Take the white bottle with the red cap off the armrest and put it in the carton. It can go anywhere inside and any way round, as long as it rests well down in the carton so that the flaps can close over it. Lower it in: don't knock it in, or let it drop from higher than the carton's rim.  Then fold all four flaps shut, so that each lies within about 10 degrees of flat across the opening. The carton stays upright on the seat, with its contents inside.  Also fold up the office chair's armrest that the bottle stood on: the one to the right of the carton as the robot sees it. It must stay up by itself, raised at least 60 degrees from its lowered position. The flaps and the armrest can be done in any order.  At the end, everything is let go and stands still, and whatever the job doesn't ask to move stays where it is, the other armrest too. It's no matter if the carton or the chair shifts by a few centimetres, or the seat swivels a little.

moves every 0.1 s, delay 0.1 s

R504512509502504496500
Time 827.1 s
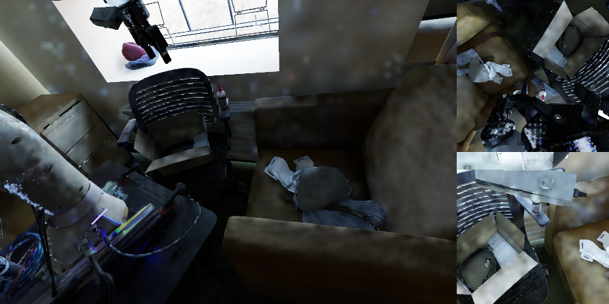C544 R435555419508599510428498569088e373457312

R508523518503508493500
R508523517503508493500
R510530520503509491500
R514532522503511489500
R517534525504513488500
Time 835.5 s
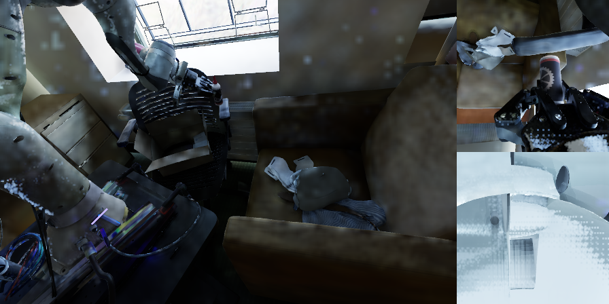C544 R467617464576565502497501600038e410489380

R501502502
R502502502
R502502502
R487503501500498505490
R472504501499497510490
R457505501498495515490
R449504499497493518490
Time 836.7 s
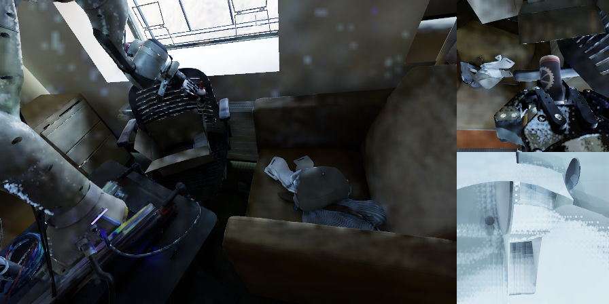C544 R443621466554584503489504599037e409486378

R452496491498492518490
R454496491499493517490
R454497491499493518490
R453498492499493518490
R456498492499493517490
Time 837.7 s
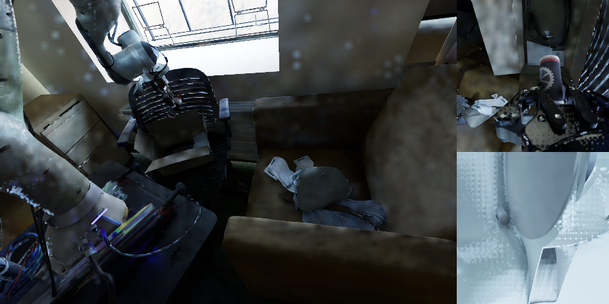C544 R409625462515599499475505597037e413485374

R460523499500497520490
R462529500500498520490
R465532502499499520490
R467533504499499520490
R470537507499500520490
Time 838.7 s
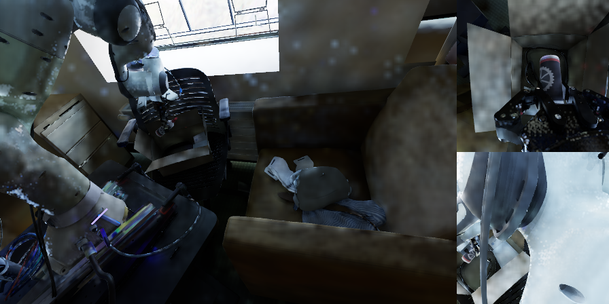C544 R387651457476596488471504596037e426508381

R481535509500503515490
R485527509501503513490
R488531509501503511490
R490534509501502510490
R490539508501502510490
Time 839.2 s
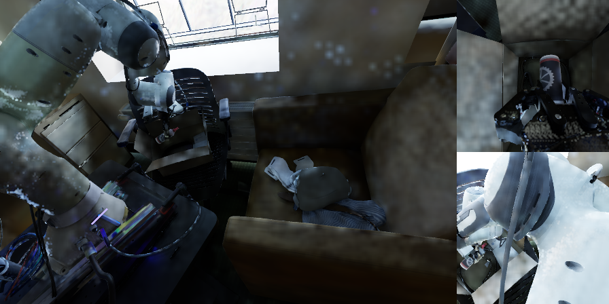C544 R382664456463592486472503596037e430522384

R493530508502502508490
R495534508502502506490
R496536510502502504490
R497541511502502503490
R497532511503501502490
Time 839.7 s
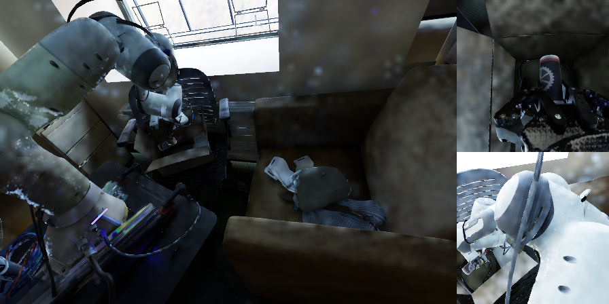C544 R380676456458589486473503596037e430534385

R497535512503501502490
R498538512503501502490
R500539512504502501490
R500539511504502501490
R499538511504502501490
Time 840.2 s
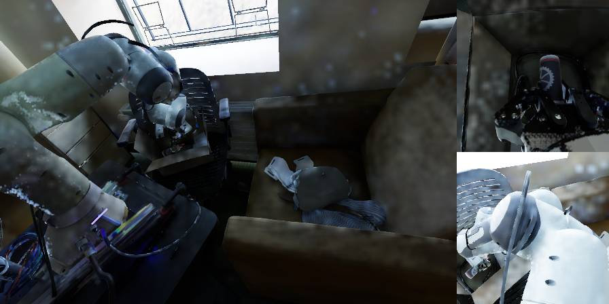C544 R379690456457589485473503596037e427545388

R499532511503501501490e484527505
R500526512503501501490e484523505
R501516513504501500524
R501508513504501500524
R501502511504502500524
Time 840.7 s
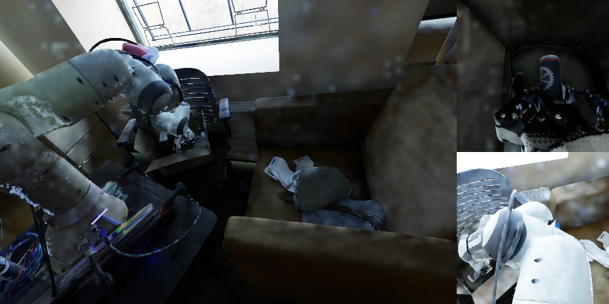C544 R379701456457589485473503596045e422554389

R502500509503502501517
R502500507503502501500
R501500506503501501500
R501501505
R500501503
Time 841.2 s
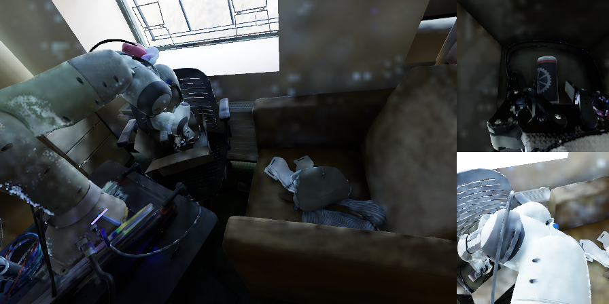C544 R379701458457589487473501596061e422555389

hold
hold
hold
hold
R500484501
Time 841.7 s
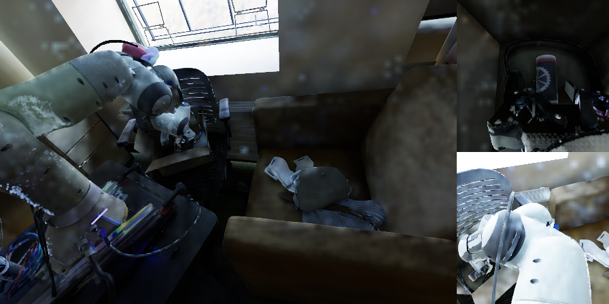C544 R380702458456589488474500596061e422555389

R501470501
R505450501500500499500
R510433497
R520422495500499493489e511415500
R528418491499499489489e505405498
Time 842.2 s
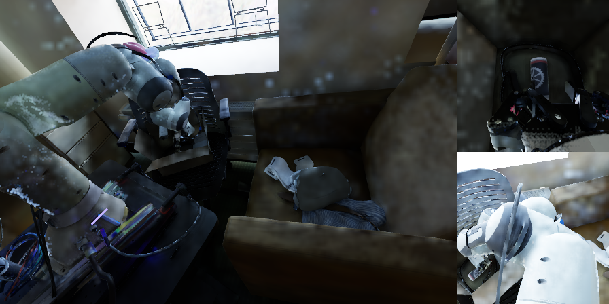C544 R381689464455589492474496597061e425545388

R536420489499500484477
R541425487500501480487
R545429488501501478475
R546432489501501477487
R547433491502501476475
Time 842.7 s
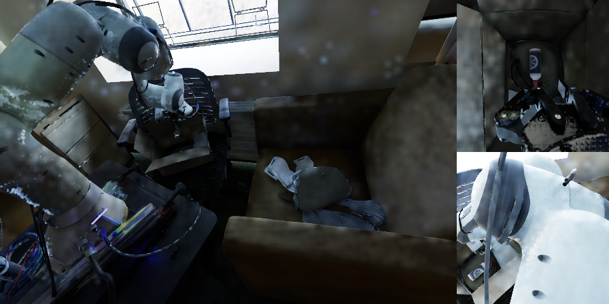C544 R395665466470595496474496596024e424519387

R547433494503501475487
R545435494503501476475
R543436495503501477487
R530453493502501483490
R519469491501501488500
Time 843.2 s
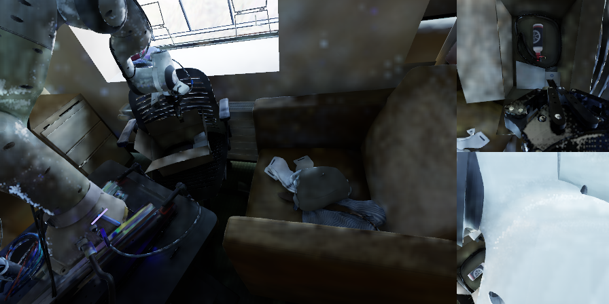C544 R409646468491600500473498596000e418501384

R510483490500501492500
R506492491499501494500
R505494493500501495500
R505493495500501495500
R504492496500502495500e488489499
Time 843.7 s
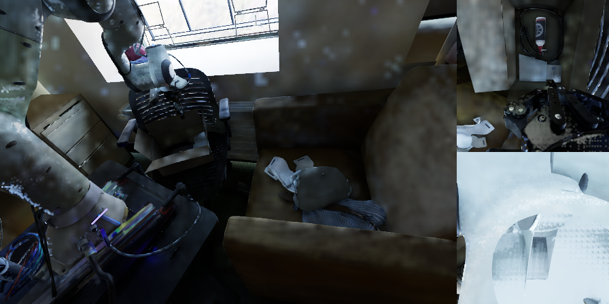C544 R412642466497600500473499596000e414495382

R503492497500502497500e489490499
R501493498
R500495498
R499499499
hold
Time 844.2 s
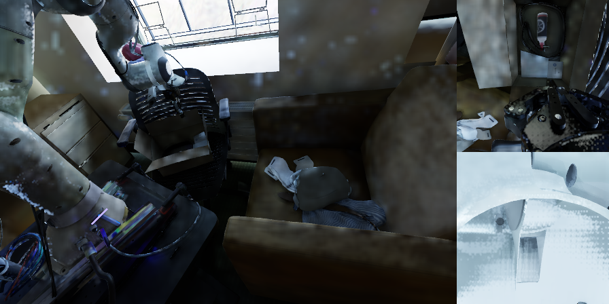C544 R413639465501600500473500596000e412493382

R499503500
R498503501
R498503502
R499502502
R499502502
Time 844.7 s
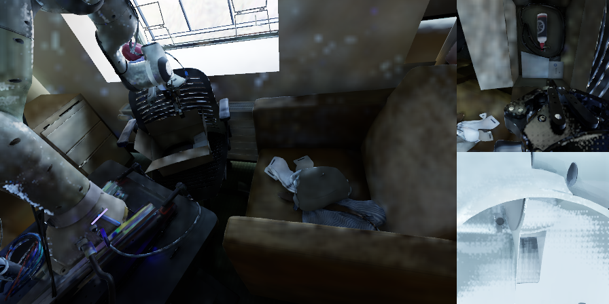C544 R413639465500600500475500597000e412492382

R499502502
R499502502
R499502502
R499502502
R499502502
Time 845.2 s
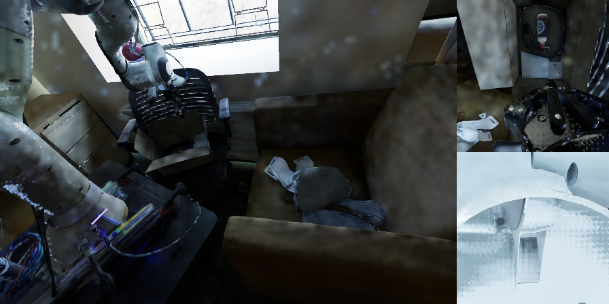C544 R413640465500600500474500597000e412492382

R499502502
R500502502
R500501502
R500501502
R501500502
hold
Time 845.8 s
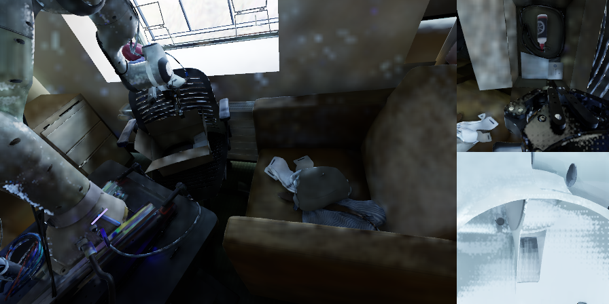C544 R412640465500600500474500597000e412493382

hold
hold
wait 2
R515500503500500498500
R529500507501500496500
R531500507500500496500
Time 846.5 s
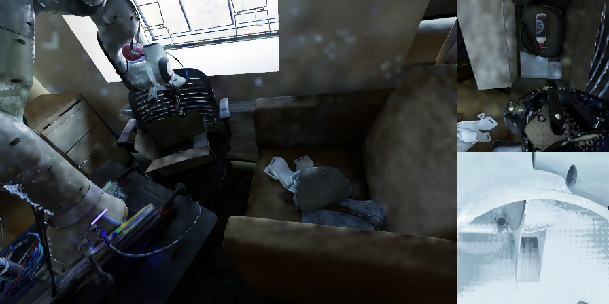C544 R414640466500600501474499597000e412493382

R538502509500500495500
R542502510500499494500
R547503511500499493500
R539502508500499494500
R540504508500499493500
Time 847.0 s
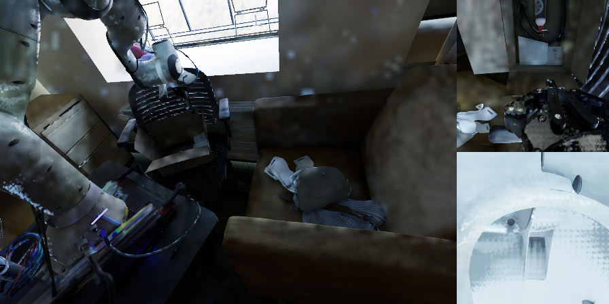C544 R429640470504600503475498597000e415496382

R542505509500499492500
R548506511500499492500
R537505509499498493500
R528518506499498494500
R520531503499498495500
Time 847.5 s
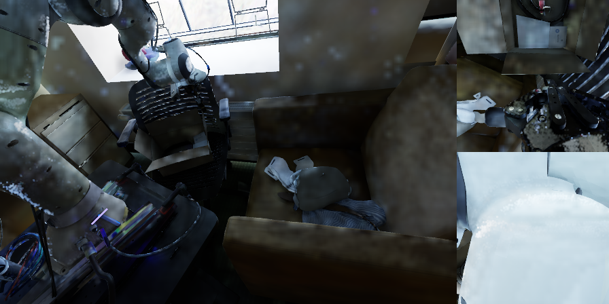C544 R442642473509599505475498597000e418501384

R515532502499499495500
R501534500499499496500
R489533500500499496500
R473520498500499495500
R463508495501500495500
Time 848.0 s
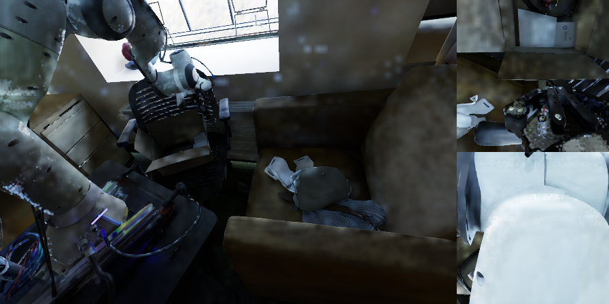C544 R440655472509600503474499597000e418508387

R462498494501500495500
R460497489500500496500
R461499484500500496500
R462501480500501496500e467483507
R465509480500501495500e467490509
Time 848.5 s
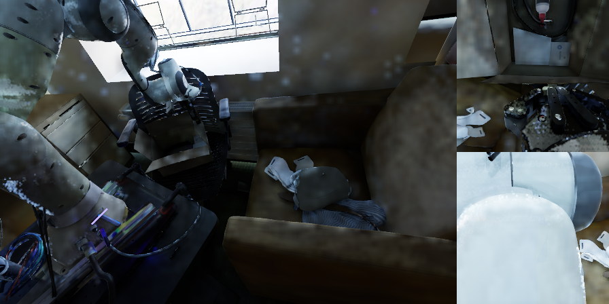C544 R424659471509599504473499596000e411510391

R469516480500501495500
R472520483500501496500
R478528486501501497500
R484536489501501497500
R492531492501501497500
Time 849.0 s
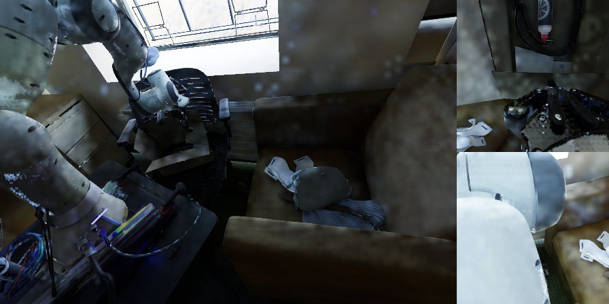C544 R413667466511599503474500596000e404512395

R499525496501500497500
R504519502502500497500
R506513504502500496500
R506510504502500496500
R505506504502500496500
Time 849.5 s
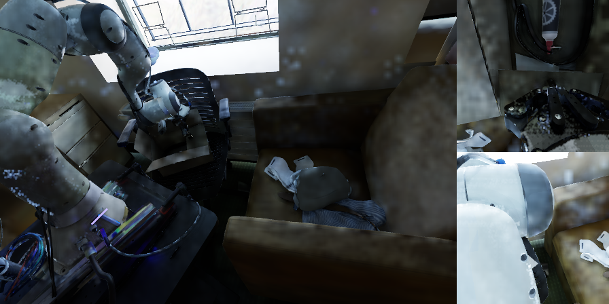C544 R411676464510599502474501597000e402518398

R505506503501500496500
R498486508503500499500
R492467513504500502500
R485445519506500505500
R481427520506500507500e509446478
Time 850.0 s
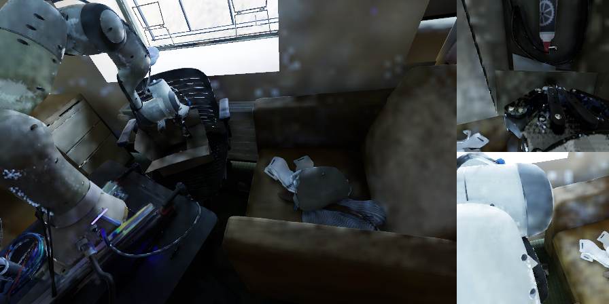C544 R409674467509600505474498597000e403517397

R480416516505499507500e510438473
R479413509504499507500
R471424513504499507500
R466437520505499506500
R465460524504499504500
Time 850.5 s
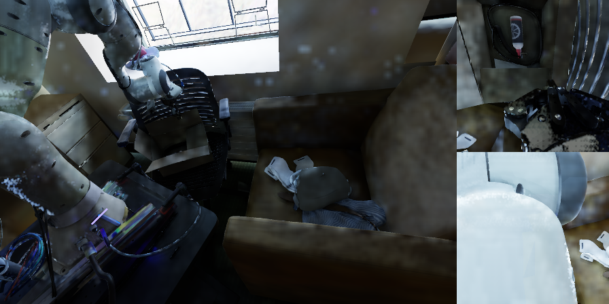C544 R400648481498599516475484596000e407504391

R467480526504499502500
R470492529503499501500
R479498522
R483516517502501500500
R487533511
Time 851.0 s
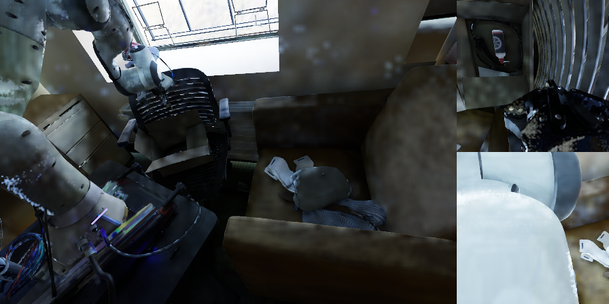C544 R389639491493597523474476594000e404502391

R492533507
R498533495499502499500
R503530483497502498500
R508524470495502497500e490499503
R510519462495501496500e490492500
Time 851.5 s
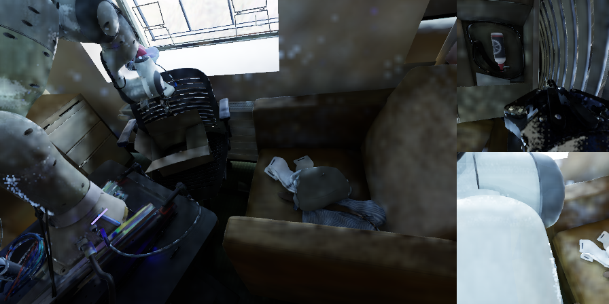C544 R388652488492598519474480594000e403509394

R510514457495501496500
R508518457492500495500
R508522457489501495500
R507524461488501494500
R505530466490501495500
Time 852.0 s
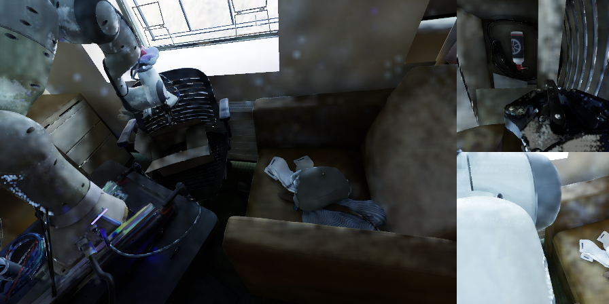C544 R391662475496599510474490596000e402511395

R503537470493501496500
R502530478495501497500
R502525487497502497500
R501519498500502497500
R501514503501502497500
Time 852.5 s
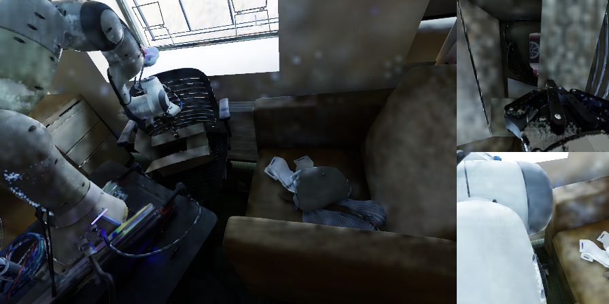C544 R391673467497600502473497596000e402516397

R501512503501502497500
R501508503501502498500
R500508502
R511494495
R522480488
R536468477500503499500
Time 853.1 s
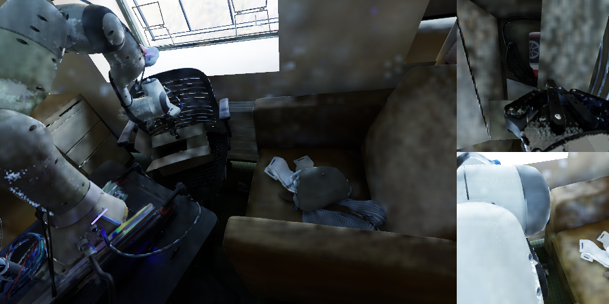C544 R392674467497600503473496596000e402517397

R548457465500504501500
R549458457499504504500
R544463453498504507500
R536470453498504508500
R531478454497505509500e537473466
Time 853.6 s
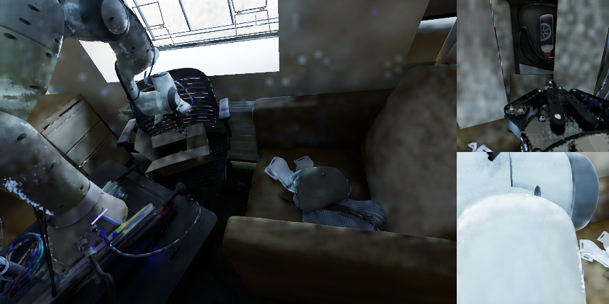C544 R411665457492600503480495598000e415509389

R528483455497505509500e534478467
R527485456496505508500
R527485456496505508500
R528484456495506509500
R529484456495506509500
